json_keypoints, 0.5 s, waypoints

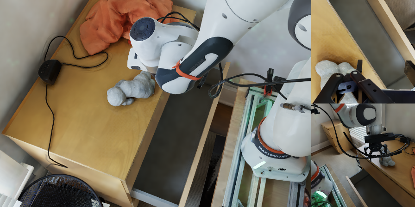R 369 -110 91, -17 -21 -96, -81 58 2, 70. Camera 226 430 1001, 15 -44 -89, -94 -33 0
{"arm": {"points": [389.8, -85.4, 206.7, 405.5, -136.0, 90.1, 332.4, -84.0, 92.2]}}

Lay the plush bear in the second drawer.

{"arm": {"points": [463.6, -79.0, 232.5, 493.9, -120.8, 112.3, 419.0, -48.7, 113.3]}}
